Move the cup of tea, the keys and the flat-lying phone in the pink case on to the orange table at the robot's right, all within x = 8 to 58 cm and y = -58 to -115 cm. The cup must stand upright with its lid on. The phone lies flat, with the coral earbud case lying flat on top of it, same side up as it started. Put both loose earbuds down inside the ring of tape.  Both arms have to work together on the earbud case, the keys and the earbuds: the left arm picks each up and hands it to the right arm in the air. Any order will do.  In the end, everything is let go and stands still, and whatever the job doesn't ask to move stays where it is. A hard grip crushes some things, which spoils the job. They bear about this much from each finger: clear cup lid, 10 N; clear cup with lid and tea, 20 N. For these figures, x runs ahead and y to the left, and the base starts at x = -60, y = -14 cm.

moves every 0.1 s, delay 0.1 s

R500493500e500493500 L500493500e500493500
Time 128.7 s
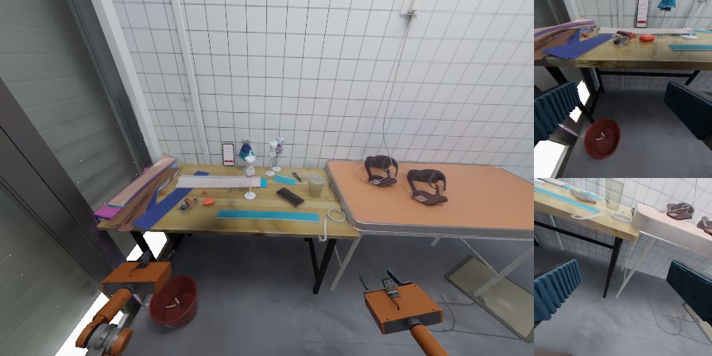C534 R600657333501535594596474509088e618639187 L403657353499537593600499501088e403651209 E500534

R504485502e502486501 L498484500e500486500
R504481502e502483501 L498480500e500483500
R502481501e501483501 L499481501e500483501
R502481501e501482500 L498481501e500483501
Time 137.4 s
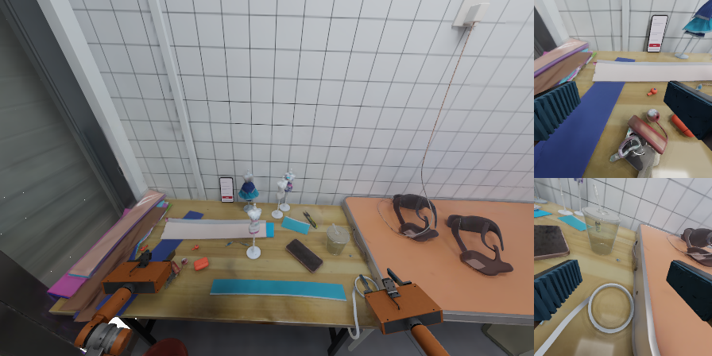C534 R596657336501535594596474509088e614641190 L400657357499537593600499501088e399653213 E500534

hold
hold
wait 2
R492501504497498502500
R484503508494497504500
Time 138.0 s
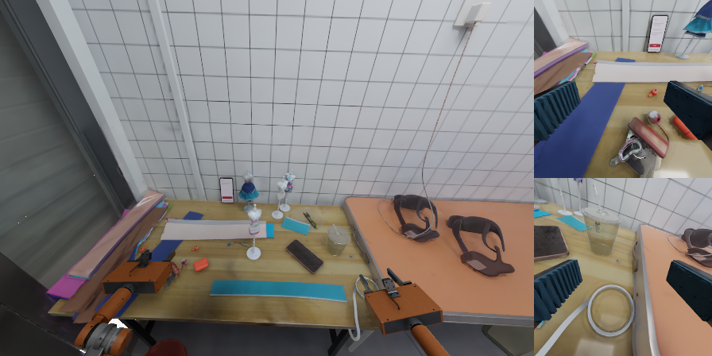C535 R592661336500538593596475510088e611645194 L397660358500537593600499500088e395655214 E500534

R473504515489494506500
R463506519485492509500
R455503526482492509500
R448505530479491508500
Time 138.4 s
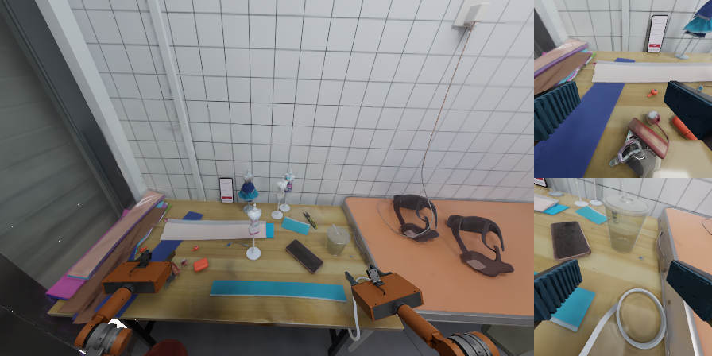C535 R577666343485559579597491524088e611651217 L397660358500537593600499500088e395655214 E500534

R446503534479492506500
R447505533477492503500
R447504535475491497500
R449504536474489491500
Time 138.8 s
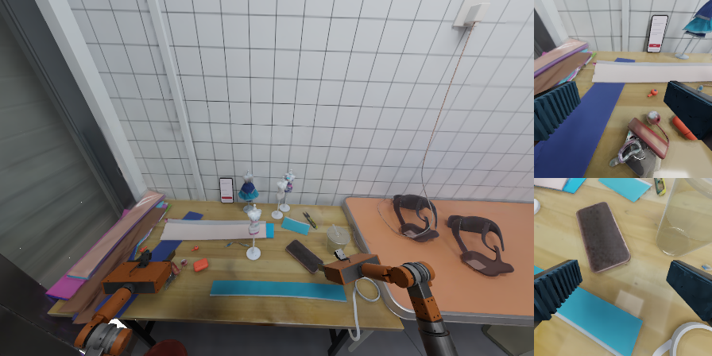C535 R555671356475584548593506537088e598653260 L397660358500537593600499501088e395655214 E500534

R460502532477485486500
R472502528479483483500
R483500524482484484500
R488499519485485486500
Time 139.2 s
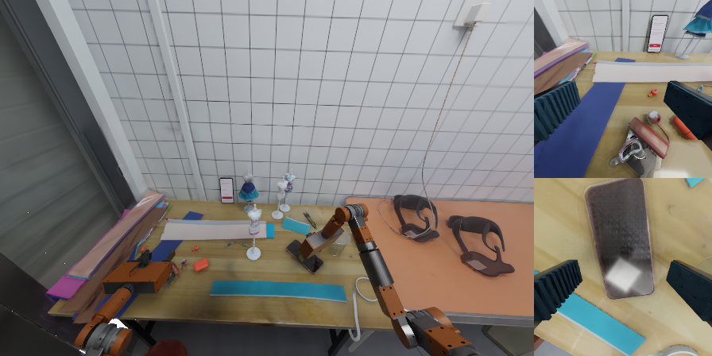C535 R542673367489599512582502557088e584638295 L397660358500537593600499501088e395655214 E500534

R493500513490489490500
R495500508493492493500
R498500504496496496500
R499499501
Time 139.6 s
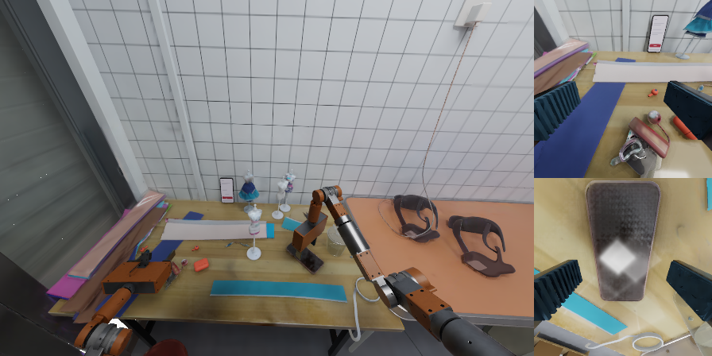C535 R540674371500600499575500567088e578627308 L397660358500537593600499501088e395655214 E500534

R500499500
hold
R500505499
R500511497500501500500
R500515497
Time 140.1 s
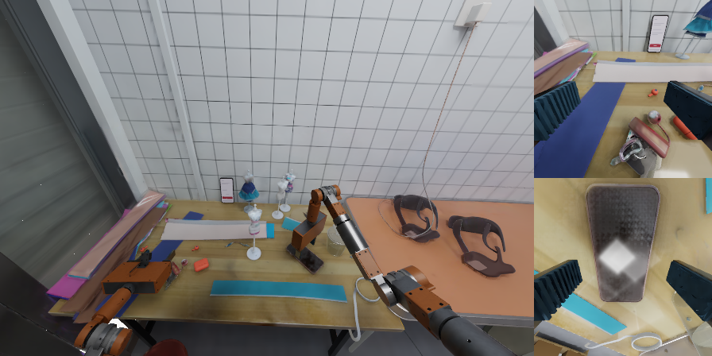C535 R540676370500600499575500566088e578628308 L397660358500537593600499501088e395655214 E500534

R500517497
R501515498
R500512499
R500510499
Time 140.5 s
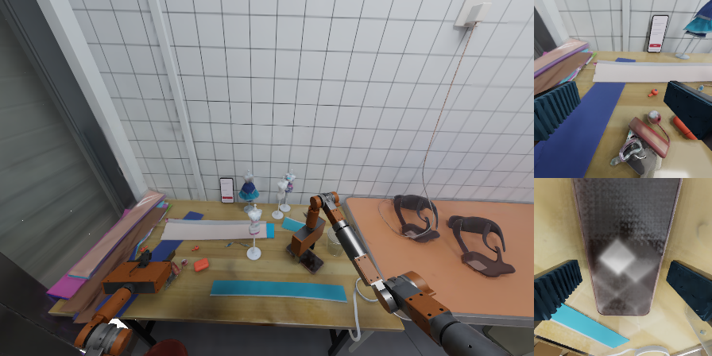C535 R540683370500600500575500566088e578630305 L397660358500537593600499501088e395655214 E500534

R500510499
R500505500500500500481
R500501500500500500481
R500500500500500500490
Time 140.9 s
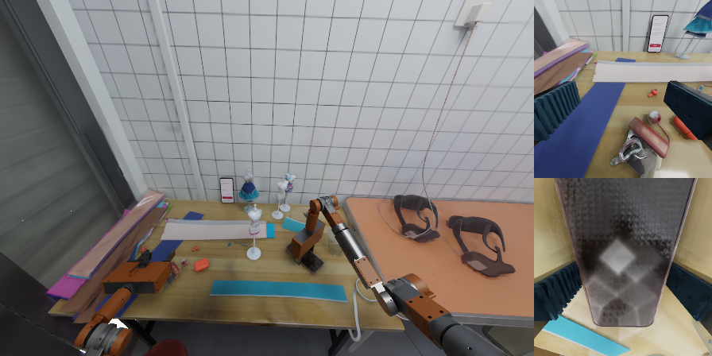C535 R540685370500600499575500566080e578631305 L397660358500537593600499501088e395655214 E500534

R500499500500500500490
R501499500500500500490
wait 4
R500491500
R500483500
R503474498501500501490
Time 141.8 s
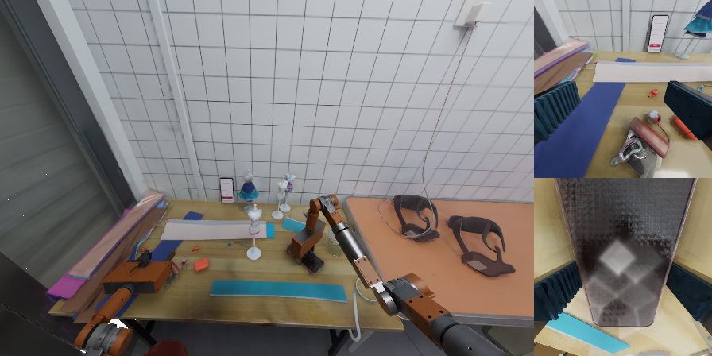C535 R541682369501600499575500566080e579631304 L397660358500537593600499501088e395655214 E500534

R506468494502501502490
R517472483505500504490
R526477473508499506490
R533482467508500507490
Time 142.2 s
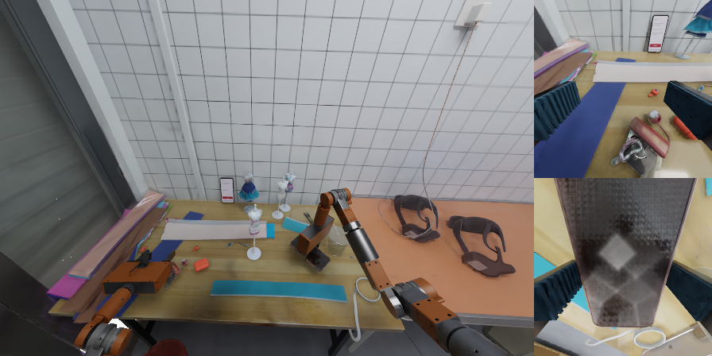C535 R547670362494600506574500567080e586635300 L397660358500537593600499501088e395655214 E500534

R535482465509500507490
R538483467508501506490
R541484469507502506490
R547487476506504504490
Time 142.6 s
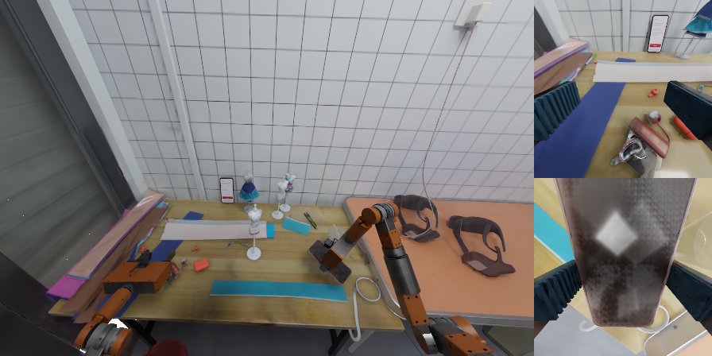C535 R562662347484597519575500566080e602643286 L397660358500537593600499501088e395655214 E500534

R551490482503505502490
R553493487501506500490
R554494491501507500490
R555496495499508499490
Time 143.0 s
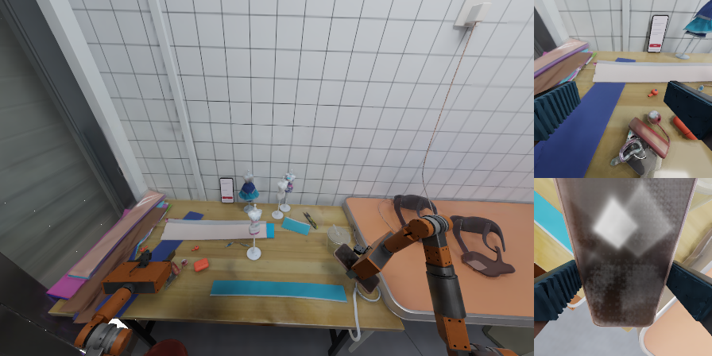C535 R584658341483596523580500560080e616644276 L397660358500537593600499501088e395655214 E500534

R555498498498509498490
R555499500498509498490
R555501501497509498490
R554501503496509498490
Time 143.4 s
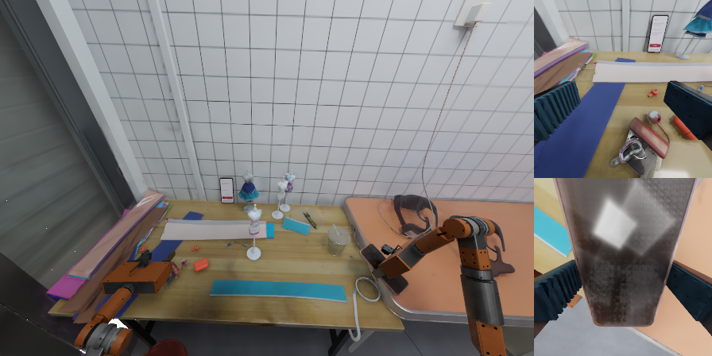C535 R608658340489597521588499548080e628641272 L397660358500537593600499501088e395655214 E500534

R554501505495509498490
R554501506495510498490
R554502506495510498490
R554502507495510498490
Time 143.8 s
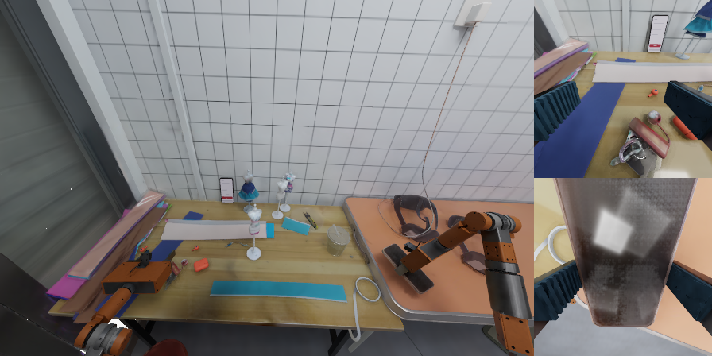C535 R631660342494599514593500536080e638635271 L397660358500537593600499501088e395655214 E500534

R554501507495510499490
R553502506495509499490
R553502506495509498490
R553501507495510499490
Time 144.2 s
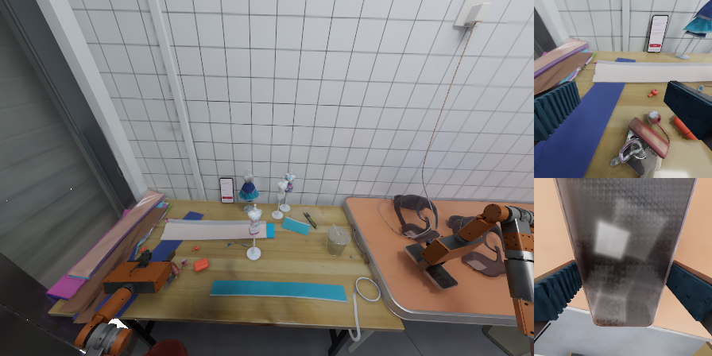C535 R655661345498600507598500521080e645627274 L397660358500537593600499501088e395655214 E500534

R552501507495510500490
R544504505495508499490
R535508505496506499490
R519516503498503500490
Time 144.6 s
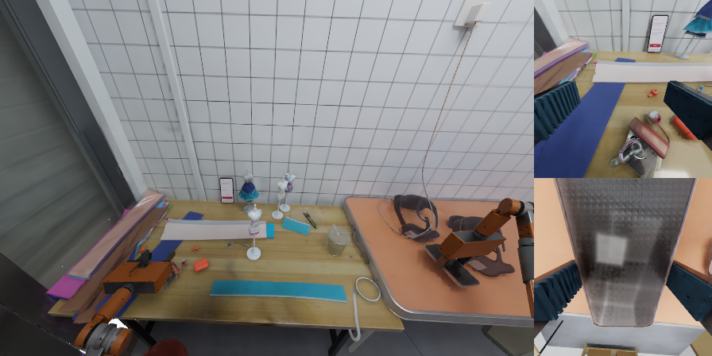C535 R674664347500600500600500509080e650620278 L397660358500537593600499501088e395655214 E500534

R506523500
R501521499
R499516499
R500508500
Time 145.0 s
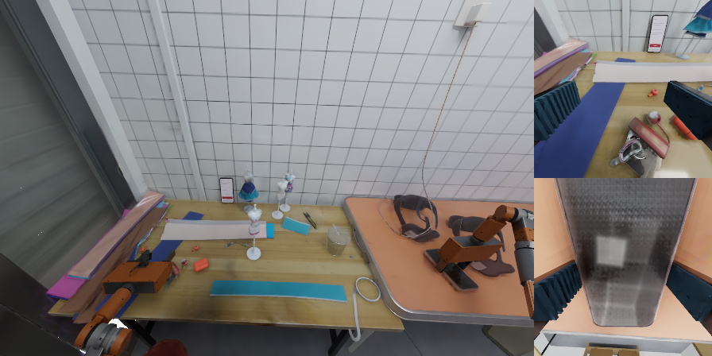C535 R676673347500600499600500508080e649620278 L397660358500537593600499501088e395655214 E500534

hold
hold
hold
R500499500500501500514
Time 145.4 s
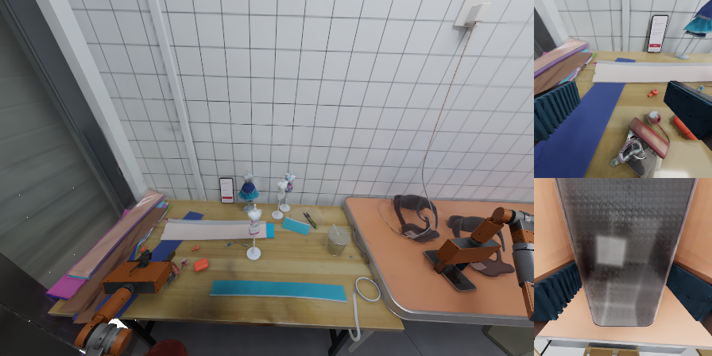C535 R676674347500600499600500508080e649621278 L397660358500537593600499501088e395655214 E500534

R500499500500501500508
hold
hold
hold
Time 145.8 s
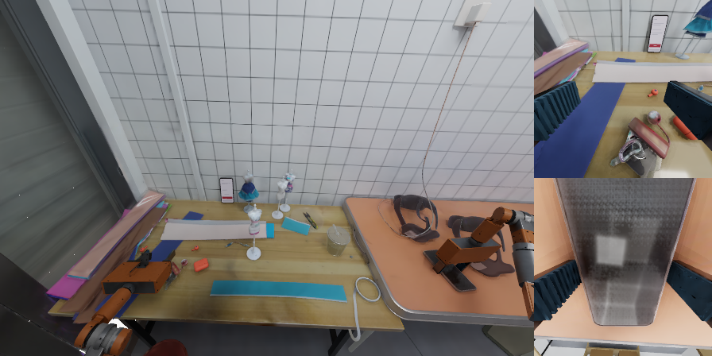C535 R676674347500600499600500508087e649620278 L397660358500537593600499501088e395655214 E500534

hold
R500492500
R500483500
R497477500501501500500
R494475500502501500500
R481484499506504500500
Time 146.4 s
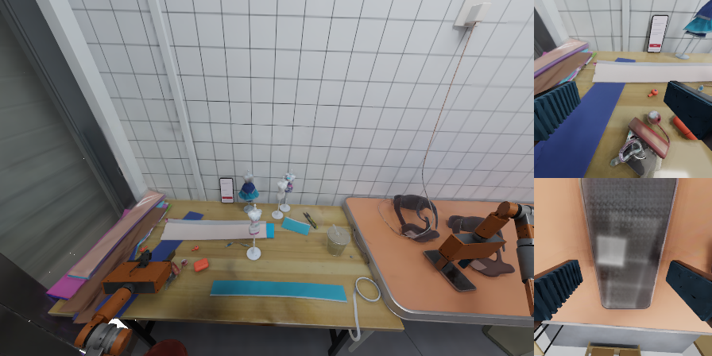C535 R674665347500600500600500507087e649621277 L397660358500537593600499501088e395655214 E500534

R468494498509508500500
R454499493511510499500
R444499493513512498500
R439501491514513496500
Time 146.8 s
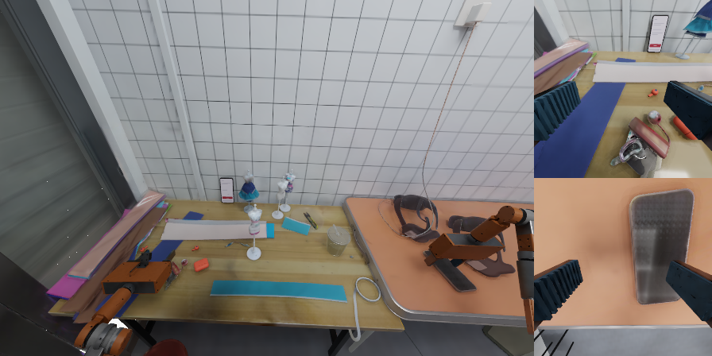C535 R656662346503598518600498490087e642631269 L397660358500537593600499501088e395655214 E500534

R436499491515514495500
R434499492514514494500
R433500493514514492500
R432501496515513490500
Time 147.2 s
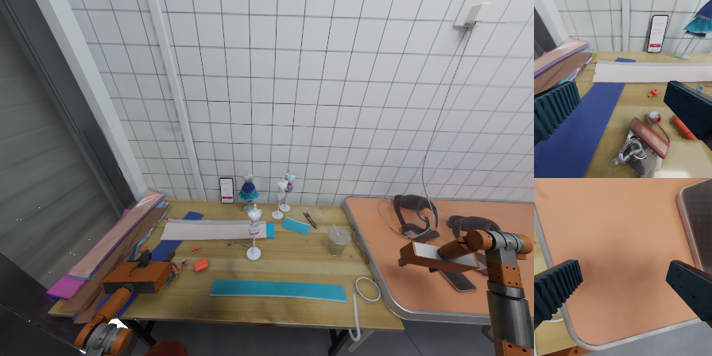C535 R629661344521591537594492466087e624646261 L397660358500537593600499501088e395655214 E500534

R432501498515512490500
R431503502515511489500
R432505505516511487500
R432509511518509487500
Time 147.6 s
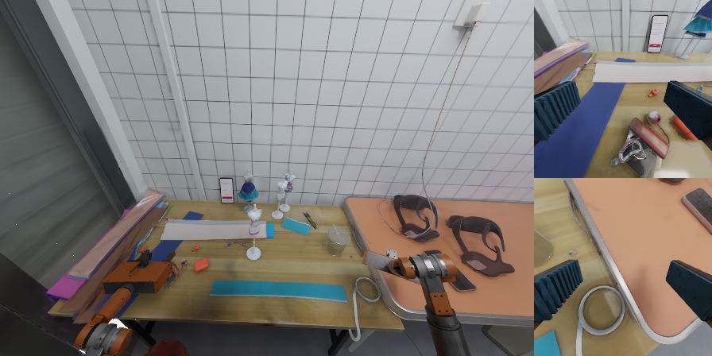C535 R601661345547573550582486444087e602655256 L397660358500537593600499501088e395655214 E500534

R433512516519507486500
R437516521522503487500
R442518527524499488500
R453518524521499490500
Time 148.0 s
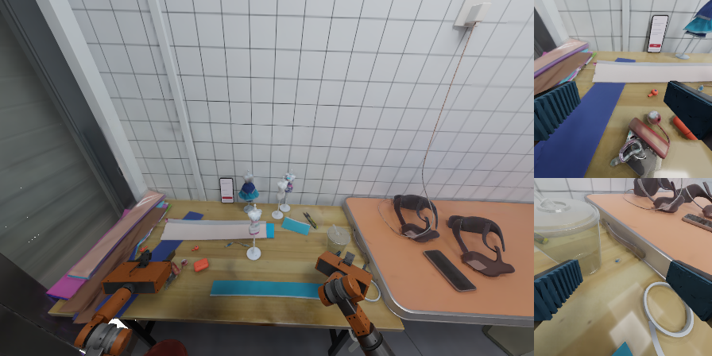C535 R576668355563540566575492434087e582658253 L397660358500537593600499501088e395655214 E500534

R460515521518498492500
R471510515513498495500
R481506511509499496500
R491503506504499498500
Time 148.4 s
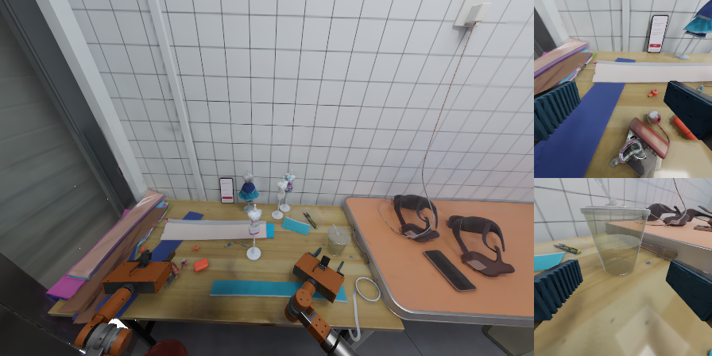C535 R563672363565519574575499434087e575657256 L397660358500537593600499501088e395655214 E500534

R497500501
hold
hold
hold
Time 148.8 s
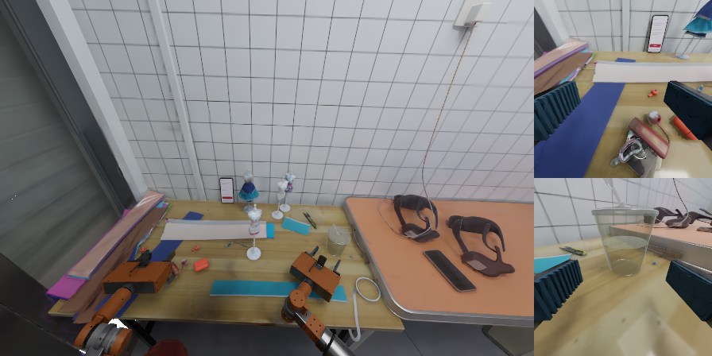C535 R562672363564518574576500435087e574657257 L397660358500537593600499501088e395655214 E500534

R504502505
R508504509
R515507515
R520510521
R519507521
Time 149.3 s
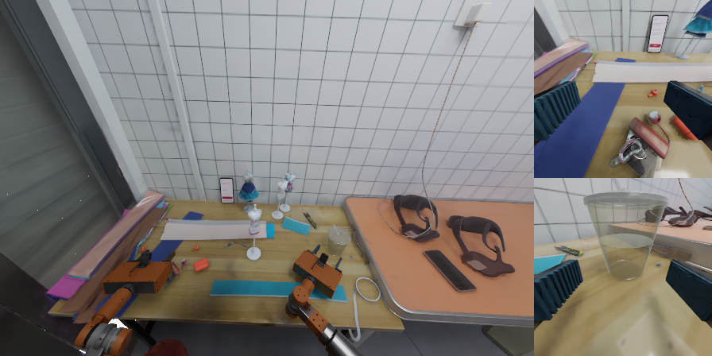C535 R568676369564518575576500435087e577656260 L397660358500537593600499501088e395655214 E500534

R517505519
R514504515
R511502511
R505501506
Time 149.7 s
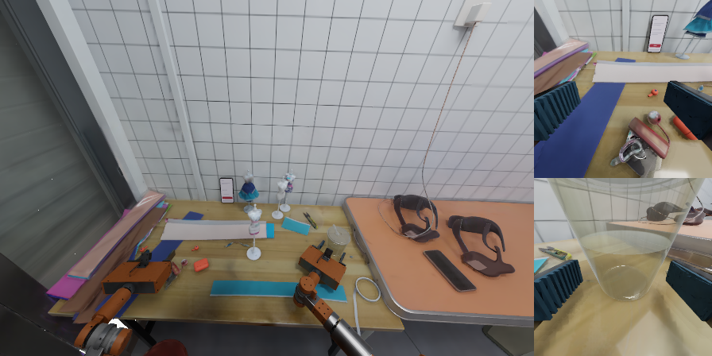C535 R574678376564518575576499435087e579655263 L397660358500537593600499501088e395655214 E500534

R501500502
hold
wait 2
R503498503
R505497506
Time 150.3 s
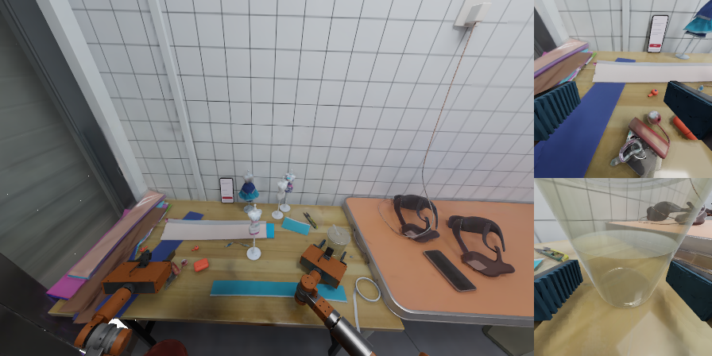C535 R575678377564518575576500435087e580655265 L397660358500537593600499501088e395655214 E500534

R505497507
R506499507
R504499504500501500495
R501499500500501500495
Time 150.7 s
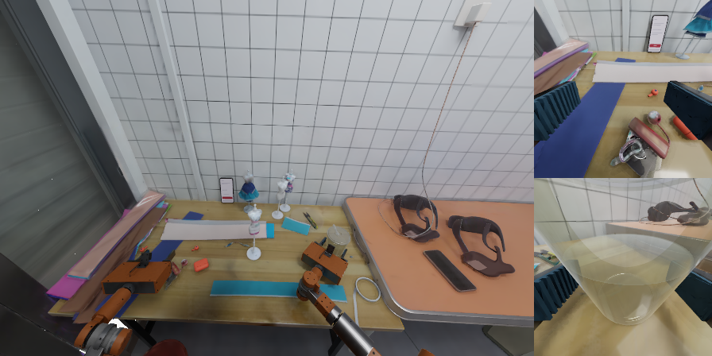C535 R577677379564518574576499435085e581655266 L397660358500537593600499501088e395655214 E500534

R500500500500500500495
R500500500500500500495
hold
hold
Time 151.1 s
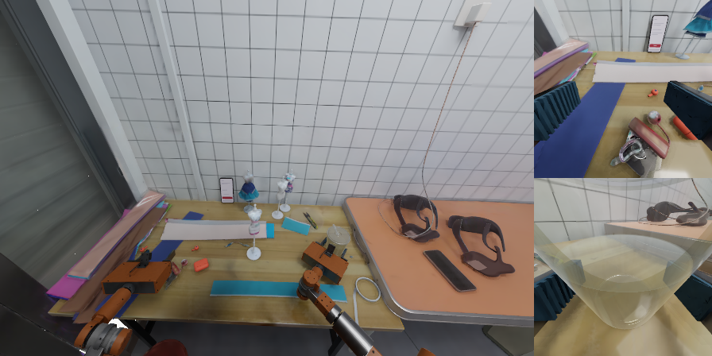C535 R577677379565518574575499434082e581655266 L397660358500537593600499501088e395655214 E500534

hold
R499500500500500500507
hold
hold
hold
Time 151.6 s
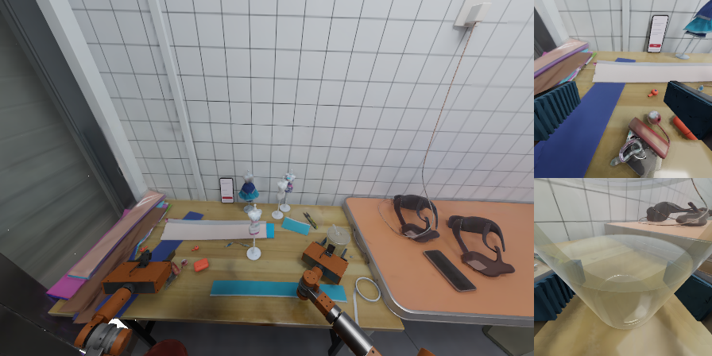C535 R577677379565518574575499434082e581655266 L397660358500537593600499501088e393655214 E500534

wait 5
R500491500 L502500501498502501500
R500483500 L503501501497503501500
R504475500 L504501501495506502500
R507469500 L505502501493508503500
R521471499 L507501503491511504500
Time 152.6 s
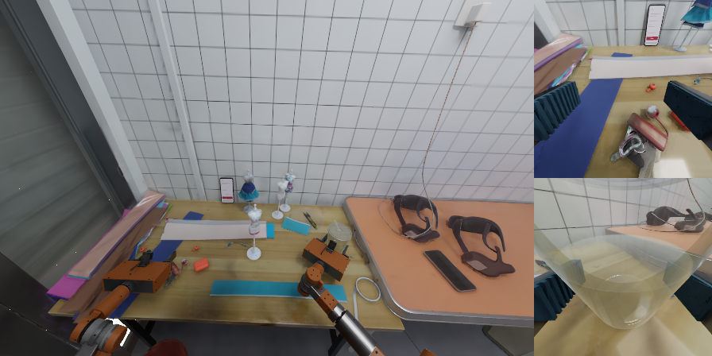C535 R578668379564519574576499435081e584655265 L398661358506545589600502492088e382654220 E500534

R534474497 L508503503489513505500
R542477497 L508502504489515507500
R544479497500501500500 L510503504488516508500
R547484496500502499500 L510502505487517509493
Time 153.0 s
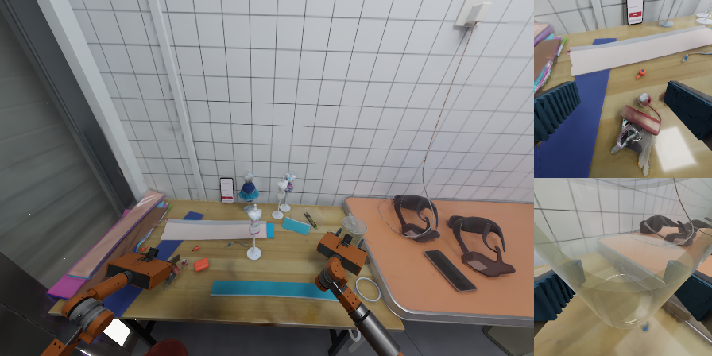C535 R594658378565520574575499434081e595655262 L403664358520562576595507470088e361648236 E500534

R548488496 L510502505487518508493
R549492496 L510501504487518508492
R550494497501501500500 L511502503487518508494
R550497496 L514501503488518508493
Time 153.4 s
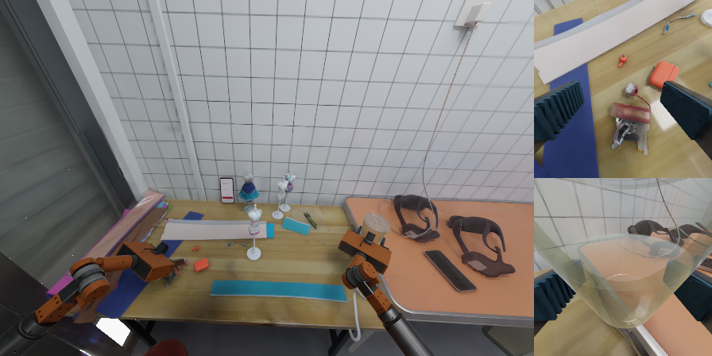C535 R615655376566519573575499433081e609654258 L409667358530579553581507442078e345636259 E500534

R549499496500502500500 L514501503488517508495
R549500496 L517501502487516508493
R547500496 L518500501487516509494
R537506497 L518499501490515508494
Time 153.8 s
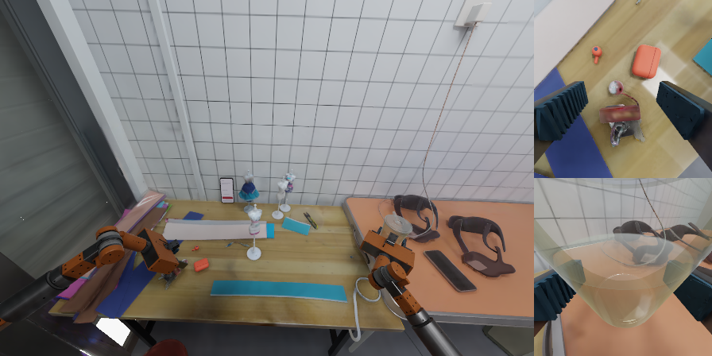C535 R635655375566519572574500432081e620651252 L415669357529592527563503422070e345627281 E500534

R526512498 L516499502492513508495
R512519498 L514500500493510508500
R503523499 L512499501495508507500
R501518500 L509500500496506504500
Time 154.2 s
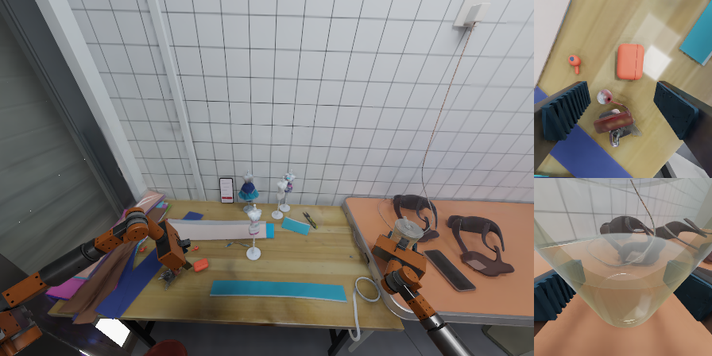C535 R642663374567519572573500432081e625650249 L421670357520597512549500413066e352622295 E500534

R500513500 L507500500497504503500
R499506500 L503500500499502502500
L502499501
hold
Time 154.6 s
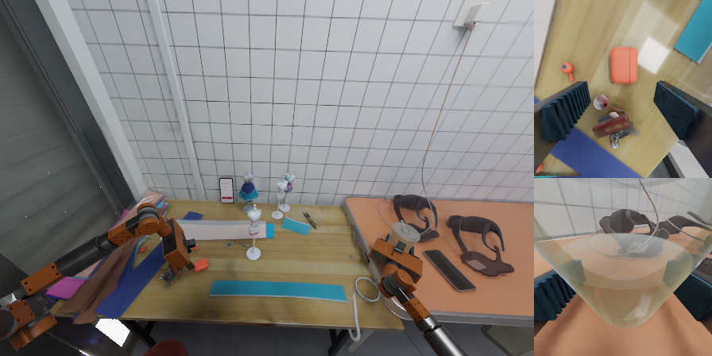C535 R642666374567518572573500432081e623650248 L423670357518598509546499411066e355621299 E500534

hold
R500499500500501500514
R500499500500501500507
hold
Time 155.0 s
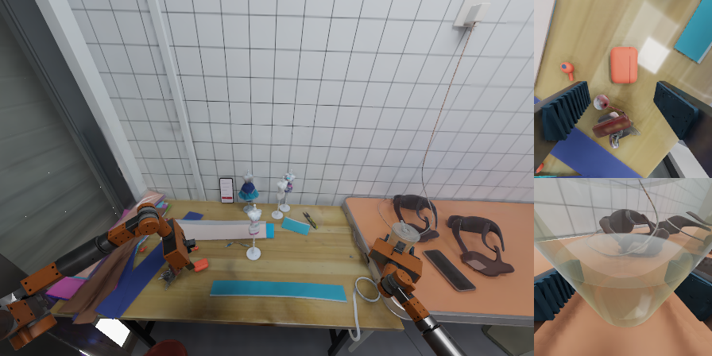C535 R642666374567519572573500431087e623651249 L423670357518598509546499411066e355621299 E500534

hold
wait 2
R497498497 L501505500
R494496493 L502511500
R490494489 L504519500
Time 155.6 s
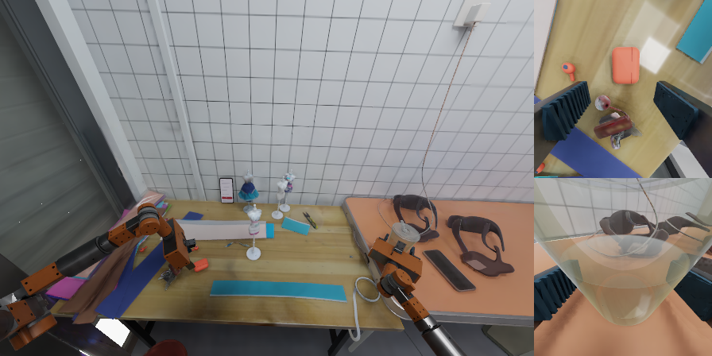C535 R641665373568518571573500431087e622651248 L423672357518598509546500411066e356622299 E500534

R487493485 L506525500500499500500
R485492484 L505522500
R485493485 L504517500
R489495488 L503514501
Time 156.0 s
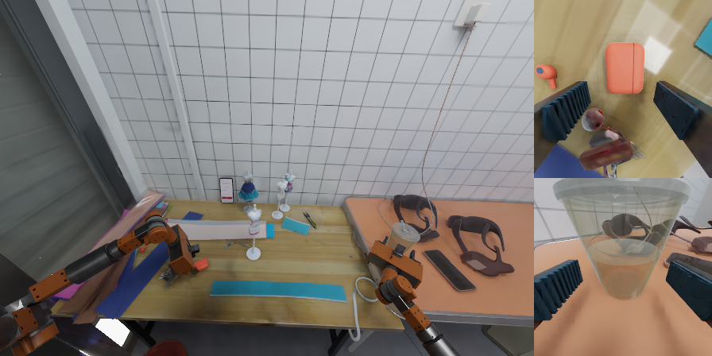C535 R635662366568518571573500431087e621652244 L425681358518598510547500412066e358626297 E500534

R492496491 L502513500
R496498496 L501507500
hold
hold
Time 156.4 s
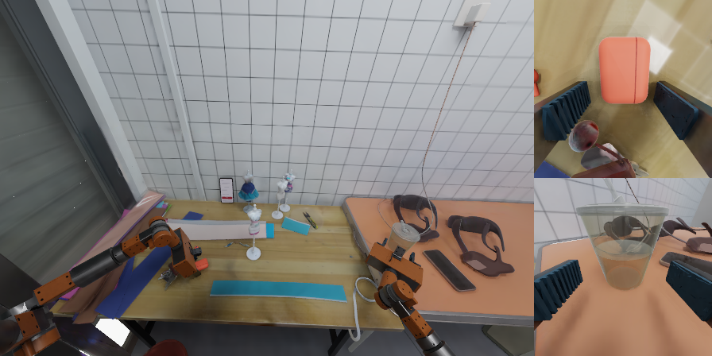C535 R633661364567518571573500431087e620653242 L426684358518598509547500412066e359627296 E500534

hold
L500500500500500500467
L500499500500500500467
L500499500500500500478
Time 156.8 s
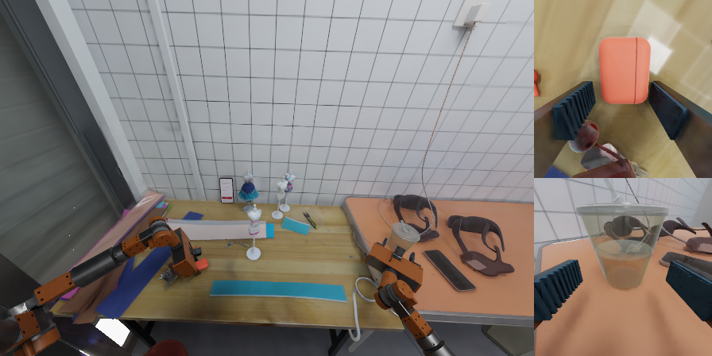C535 R633661364567518571573500431087e620653242 L426684358518598509547500412043e359627296 E500534

L500500500500500500490
L500500500500500500491
L500499500500500500491
L500500500500500500491
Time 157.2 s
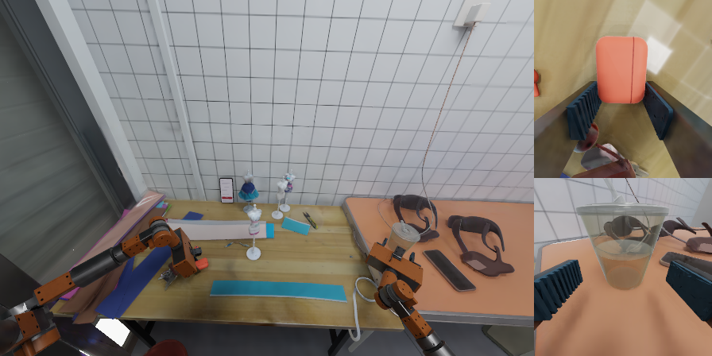C535 R633661364567518571573500431087e620652241 L426684358518598509547500412042e359627296 E500534

R491499499499497500500 L500496500
R483498498498493500500 L500492500
R470497495496488500500 L500487500
R460496493495485500500 L500483500
R452495493494481499500 L503482500500501499490
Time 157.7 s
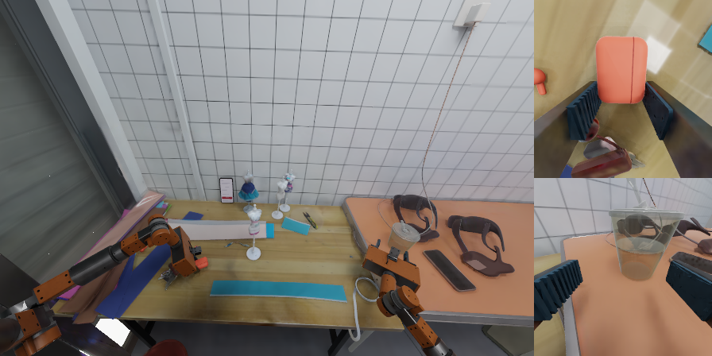C535 R620660363555523581583497445087e623651238 L426680357518598509546500411042e359626297 E500534

R446495492493478499500 L505481500500502499490
R445495491493478499500 L511485499501506498490
R444495491493479498500 L516489497502508496490
R445494491494478497500 L521493495502511495490
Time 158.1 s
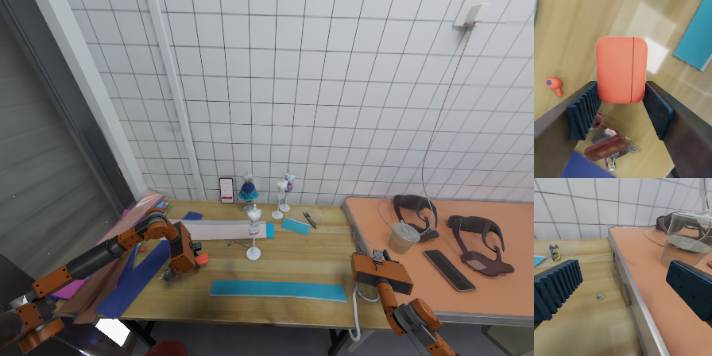C535 R595658359525532591597490476087e629648236 L430674356522597508539499408042e359624299 E500534

R444493492495477498500 L525496494502513495490
R445493492495478498495 L528496493501515494490
R445493492495478497495 L531495492501517493490
R445493492495477498494 L531492493501518493490
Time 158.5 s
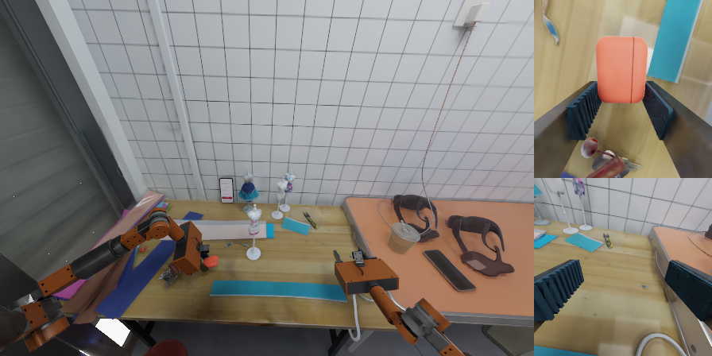C535 R569656355493540591598487513083e635645242 L442672353533594504516498401042e362625301 E500534

R445492492495477498500 L531489493500519493490
R445492492495477498495 L528486495501518493490
R444492493496477499500 L526485496501517493490
R445492493496477499495 L525488496500513495490
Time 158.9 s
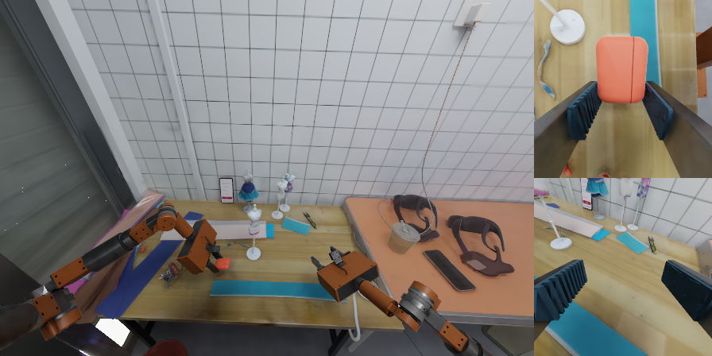C535 R544654351462548579587488549077e637641257 L455667349543590493487498401042e367623305 E500534

R445492492495477499500 L525490496500510496490
R445491493495477499495 L522494496500506498490
R445491493495477499500 L518498497
R444490493495477499495 L513500497
